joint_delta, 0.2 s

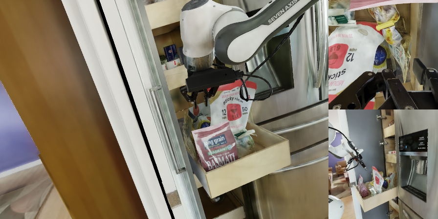R joints 6 -16 18 -127 -22 125 76, 518 159 220, 37 -25 -90, 66 75 6, 32. Camera 87 691 447, 74 -61 -29, -68 -68 -28

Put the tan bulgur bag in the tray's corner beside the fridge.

R490572499539426547445499
